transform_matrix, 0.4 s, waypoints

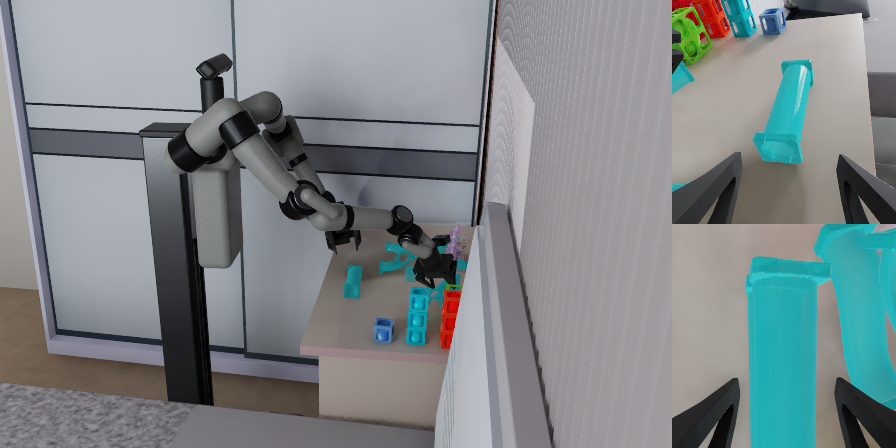R 604 4 39, 38 29 -88, 88 -40 25, 60. L 322 154 77, 24 -92 -31, -97 -19 -18, 59. Camera 480 -1755 855, -9 93 -34, 100 10 0
right matrix: 0.279 0.883 0.377 0.604 0.871 -0.398 0.287 0.004 0.403 0.248 -0.881 0.039; gripper: 0.060
left matrix: -0.113 -0.965 0.235 0.322 -0.340 -0.185 -0.922 0.154 0.934 -0.184 -0.307 0.077; gripper: 0.059

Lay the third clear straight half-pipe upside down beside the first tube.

right matrix: 0.280 0.883 0.376 0.605 0.871 -0.398 0.287 0.004 0.403 0.248 -0.881 0.033; gripper: 0.043
left matrix: -0.113 -0.965 0.235 0.322 -0.341 -0.185 -0.922 0.154 0.933 -0.184 -0.308 0.077; gripper: 0.060
